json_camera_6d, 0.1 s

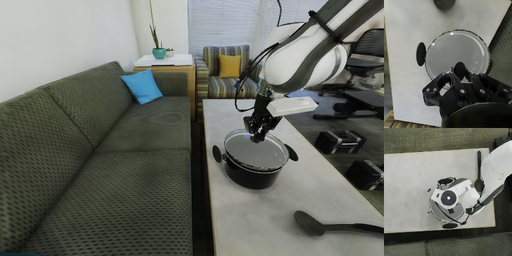R 243 34 570, 0 84 55, -97 14 -20, 36. Camera 521, -1 -84 -54
{"arm": {"position": [0.243, 0.034, 0.570], "rotation": [0.245, 0.530, -0.812, -0.970, 0.137, -0.203], "gripper": 0.036}}

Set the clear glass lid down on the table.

{"arm": {"position": [0.244, 0.028, 0.566], "rotation": [0.241, 0.527, -0.815, -0.971, 0.136, -0.199], "gripper": 0.000}}
